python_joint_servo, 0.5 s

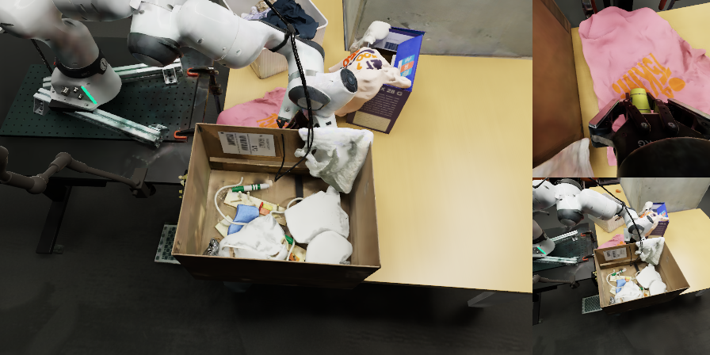R joints -19 73 24 -63 -22 105 14, 620 -37 30, -44 7 -89, 16 99 0, 42. Camera 621 -731 1046, -5 46 -89, 99 10 0
arm.servo_j([-0.337, 1.275, 0.413, -1.092, -0.382, 1.830, 0.236])
arm.gripper.move(0.042)

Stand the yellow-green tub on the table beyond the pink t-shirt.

arm.servo_j([-0.428, 0.990, 0.418, -1.573, -0.503, 2.331, 0.280])
arm.gripper.move(0.002)
